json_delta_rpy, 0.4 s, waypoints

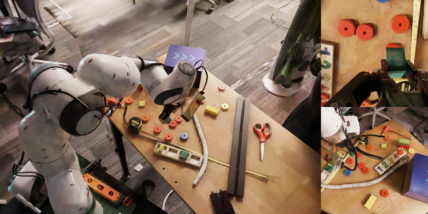R 488 -42 109, -2 22 -98, -100 -9 0, 27. Camera -150 -483 1135, 51 37 -78, 59 -81 0

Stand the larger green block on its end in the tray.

{"arm": {"position": {"x": -55.8, "y": -55.7, "z": 2.6}, "rotation": {"roll": -32.0, "pitch": -2.4, "yaw": 8.0}, "grip": 0.00}}
